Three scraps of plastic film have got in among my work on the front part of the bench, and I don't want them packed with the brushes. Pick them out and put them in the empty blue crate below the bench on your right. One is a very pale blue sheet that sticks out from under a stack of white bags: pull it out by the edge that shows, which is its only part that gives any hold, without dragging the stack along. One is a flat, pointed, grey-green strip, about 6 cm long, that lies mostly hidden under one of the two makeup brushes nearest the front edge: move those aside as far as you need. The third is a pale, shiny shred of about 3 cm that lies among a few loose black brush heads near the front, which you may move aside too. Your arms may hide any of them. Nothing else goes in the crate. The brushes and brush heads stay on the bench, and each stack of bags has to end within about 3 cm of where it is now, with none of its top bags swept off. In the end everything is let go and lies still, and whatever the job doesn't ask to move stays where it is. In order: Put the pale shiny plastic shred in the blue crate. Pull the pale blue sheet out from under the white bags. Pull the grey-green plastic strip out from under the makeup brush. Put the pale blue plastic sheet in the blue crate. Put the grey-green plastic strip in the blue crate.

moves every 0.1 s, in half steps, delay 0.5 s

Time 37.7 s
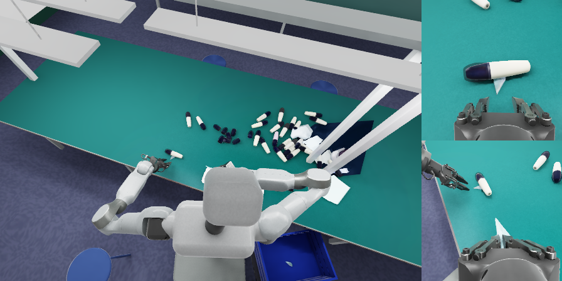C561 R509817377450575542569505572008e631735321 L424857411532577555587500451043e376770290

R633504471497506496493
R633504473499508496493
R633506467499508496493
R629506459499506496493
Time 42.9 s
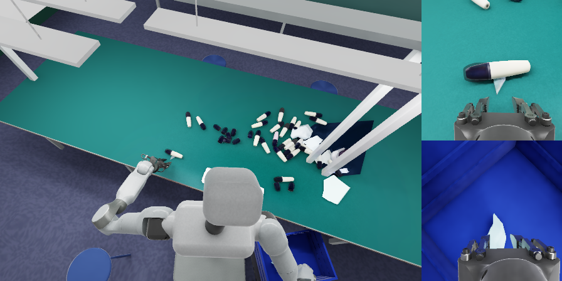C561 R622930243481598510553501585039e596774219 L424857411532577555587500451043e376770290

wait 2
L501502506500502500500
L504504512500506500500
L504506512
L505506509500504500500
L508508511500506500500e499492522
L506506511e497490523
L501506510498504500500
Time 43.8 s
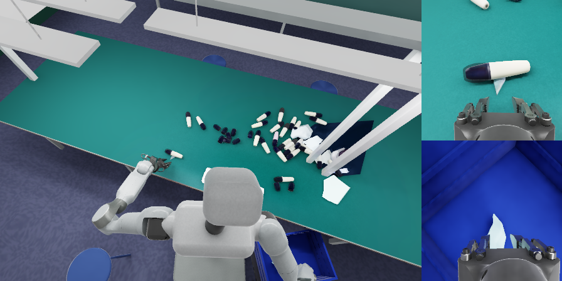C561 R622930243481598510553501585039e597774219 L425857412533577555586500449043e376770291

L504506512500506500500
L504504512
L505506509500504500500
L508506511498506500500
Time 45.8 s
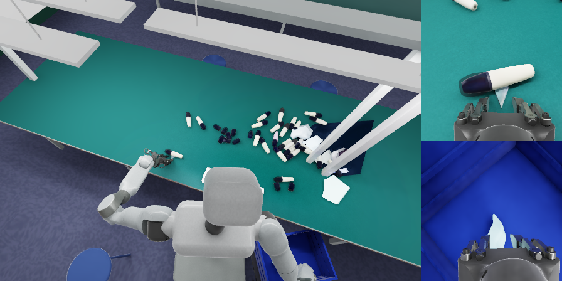C561 R622930243481598510553501585039e597774219 L428862419539577551579500439043e379771303

hold
L505504507
L512506516
L514504514500500500460
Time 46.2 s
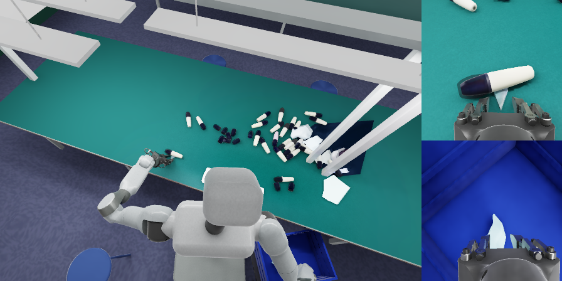C561 R622930243481598510553501585039e597774219 L429862420540577551579500439043e379770304

L508504503500500500460
L502502498500500500469
L502502500500500500478
L502502500500500500478
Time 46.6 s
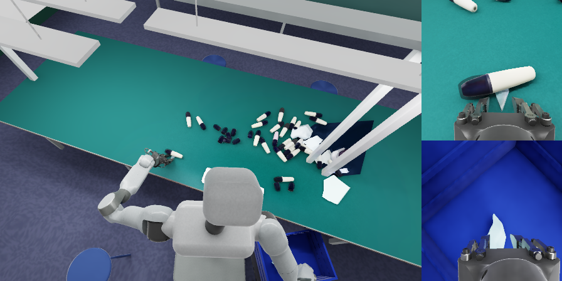C561 R622930243481598510553501585039e597774219 L429862421539576551579500439043e379770304

L502502498500500500478
hold
hold
hold
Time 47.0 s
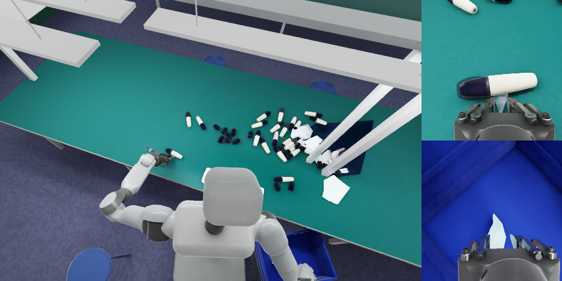C561 R622930243481598510553501585039e597774219 L430862422539576551579500439023e380771305

hold
R498482500500502500516 L497494496
R498466500500502500516 L497486492
R500442500502500498510 L490474489
R502428498 L487462492
R504402501 L482454486
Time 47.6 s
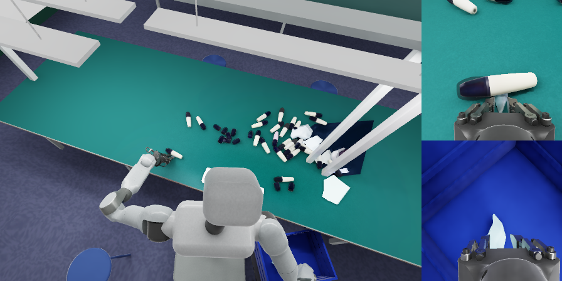C561 R622930243481598510553501585039e597773218 L430862422539576552579500439023e380771305

R507382509500500502500 L481450481
R512370516503500504500 L498432484
R519368517 L519414489
R518370516500500500500 L561420489499502492490e486470500
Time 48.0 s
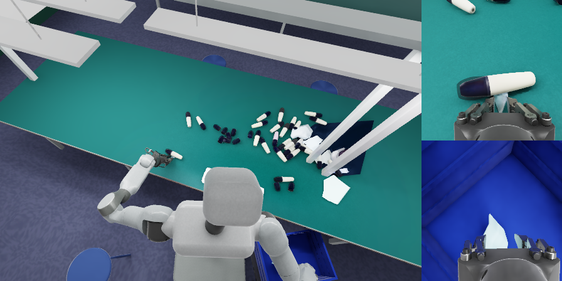C561 R623920245482598511553500585054e597764213 L429859419539577551579500439023e377768303

R514370516502500502500 L591440485494502487490e497488510
R515370520 L615468481492502485490
R515370520500500500500 L627480484493500483490
R507376537500502502500 L633486481491500481490
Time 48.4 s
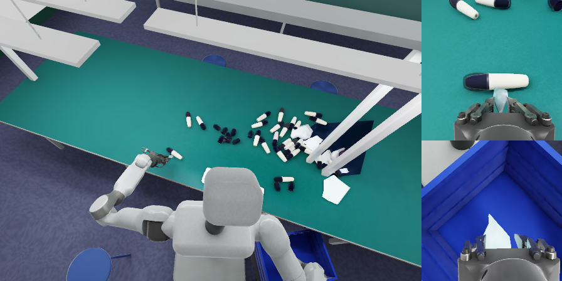C561 R624899247480597513554500584054e598748206 L427849415539577550580500440023e373763299

R503382548e483432492 L629486481491500481490
R496394571506494501491e485450496 L627486484491500479490e527528532
R489406589512488500491 L625488482491500479490e528522536
R482426602514482500493 L621490482491500483490
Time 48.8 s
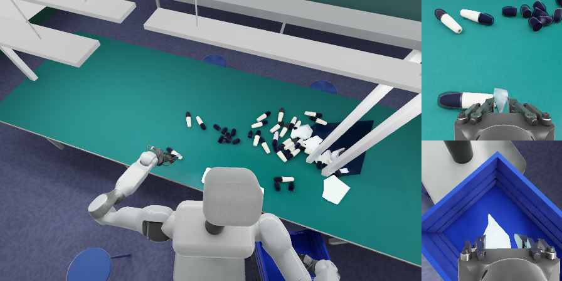C561 R627870253478596514555500583054e598727202 L449840411547576546579487440023e374763301

R476440611516478502500 L628488479491500481490
R469456620516478502500 L628488479491500481490
R467468624514478500500 L624492478489500481490e546530536
R462472629514478502500e546542526 L624490480489500481490e548528539
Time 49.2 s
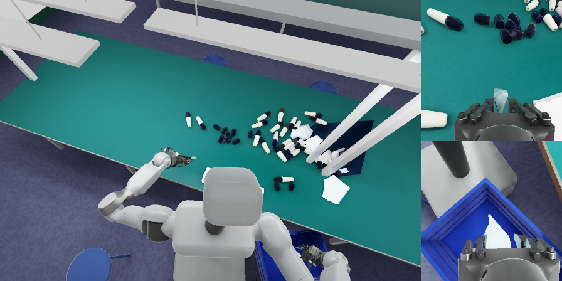C561 R626851265476596517554499584050e597717202 L472839407556572541577473443023e380771305

R462474631516478502500e551550531 L619490485491498483490
R463474635516480502500 L623490482491498481490
R461474633516480502500 L624492480489500481490e561530534
R460474631516478502500 L622496480487500482490e560522538
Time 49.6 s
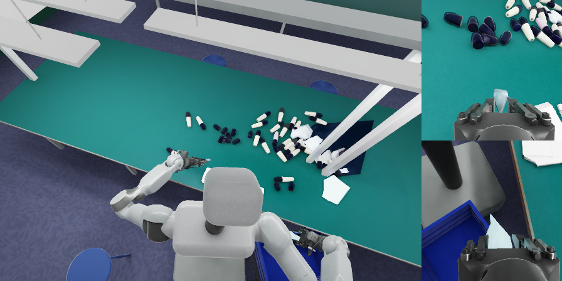C561 R620839289472593524541489591045e603717206 L502837401566566535572456446023e391781312

R462474631516478502500 L619494485489498483490
R463474633514478502500 L619494485491498483490
R464474630514480502500e563540586 L622494480489498481490e573520528
R464474628514480502500e558536591 L620498480487498482490e573512532
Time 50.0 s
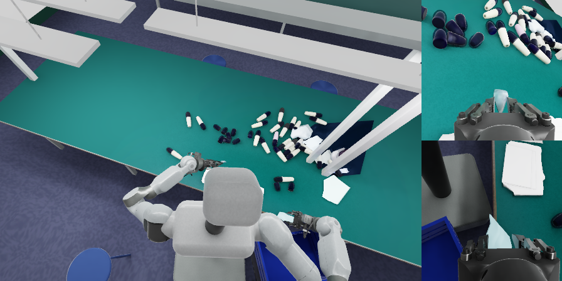C561 R613835315467590529529481594045e614724214 L528836397575559531566443451023e404789318

R464474630516480502500 L619498483491500483490
R464474630516480500500 L601496487492500485490
R462476627514480500500 L583498490492498489490
R460480627514478502500 L554500496495498493490e537496519
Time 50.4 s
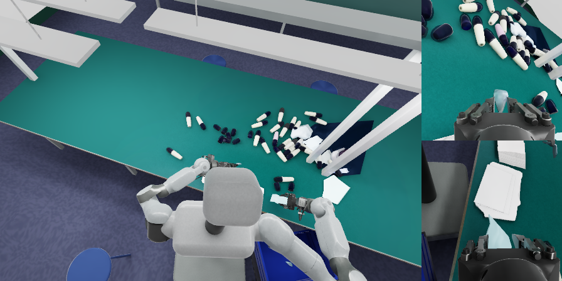C561 R606830340461586533516471594045e627731229 L554834393582550528557430457023e419794323

R460486625514476502500 L538502495497500494490e520490523
R465508592508486499500 L513502506
R468528559502494498500 L505498505
R473532526 L501496504
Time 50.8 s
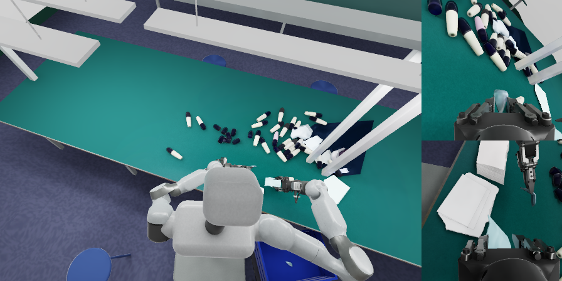C561 R600825362456582536506463593045e636734246 L574833389587543525550422461023e431797327

R483526511 L501496504e493486519
R492514503 L501496504e493486519
R498508500 L497502505
L498502500
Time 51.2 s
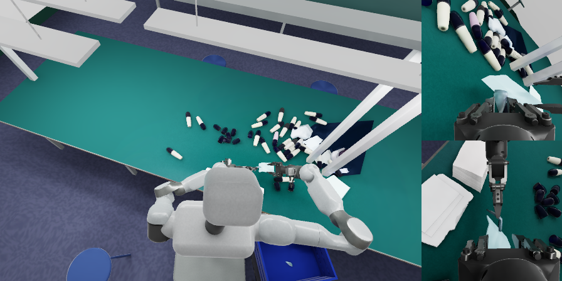C561 R592824384451578538496455589045e643729269 L580833388588541524547420463023e436796329

hold
hold
hold
hold
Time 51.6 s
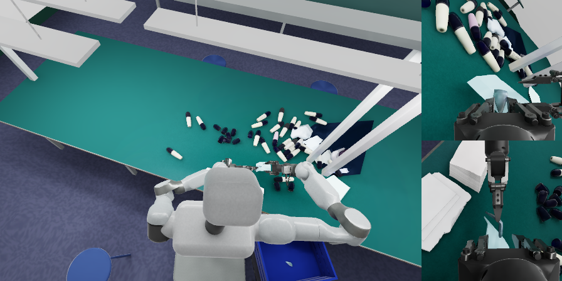C561 R589828387451579537495455589045e643727277 L580833389588541524547420462023e435795331

hold
hold
hold
hold
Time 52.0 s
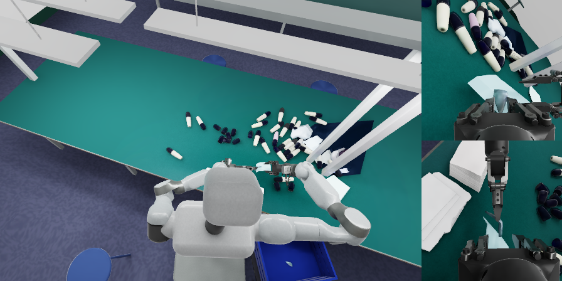C561 R589828387451579537495455589045e643727277 L580833389588541525547420463023e435795331

hold
hold
hold
hold
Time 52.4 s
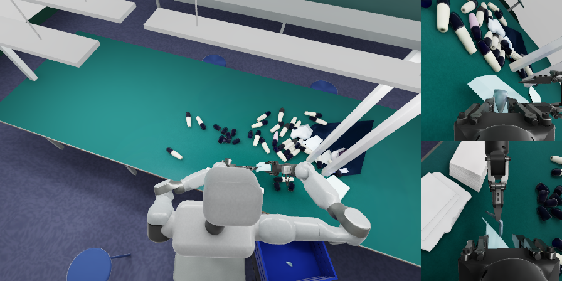C561 R589828387451579537495455589045e643727277 L580833389588541525547420463023e435795331

hold
hold
hold
hold
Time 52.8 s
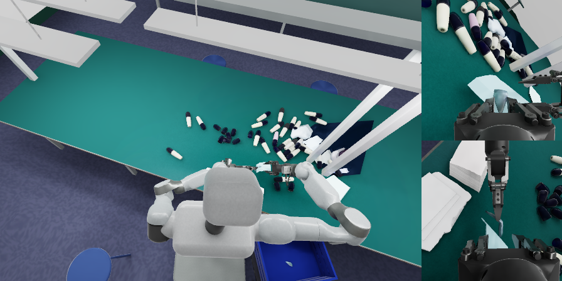C561 R589828387451579537495455589045e643727277 L580833389588541525547420463023e435795331

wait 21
R493510505500500500485
R486522512500500500485
R480532513500498500490
R478536513
R481530507
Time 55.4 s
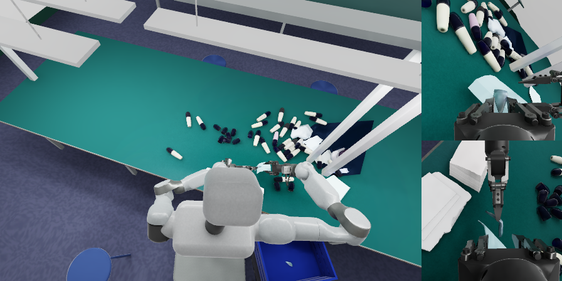C561 R589828387451579537495455589045e643726278 L580833389588541525547420463023e435795331

R486520504
R494510501498500498469
R498504500498500498469
R496500499500500500481
